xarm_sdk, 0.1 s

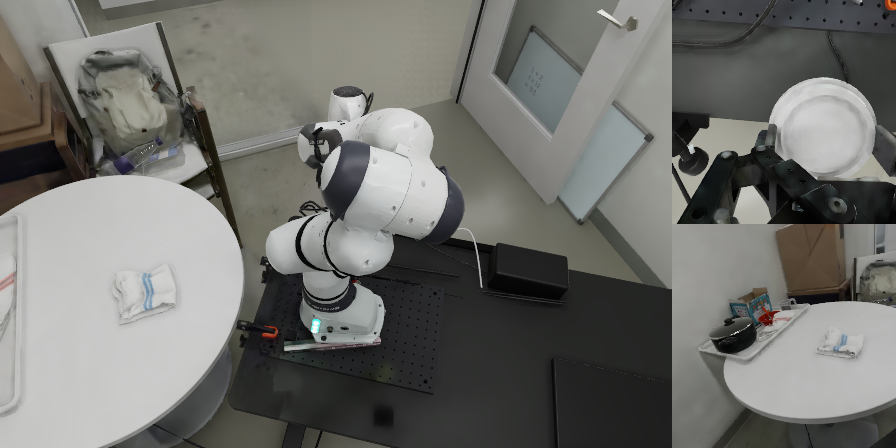R 15 -269 226, -1 12 -99, 100 6 0, 77. Camera -135 560 1254, 12 -58 -80, -98 -21 1
arm.set_servo_cartesian([14.7, -268.7, 226.5, -179.9, -7.0, 93.3])
arm.set_gripper_position(740)

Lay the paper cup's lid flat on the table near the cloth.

arm.set_servo_cartesian([19.2, -280.4, 232.9, -176.2, -8.0, 93.9])
arm.set_gripper_position(482)
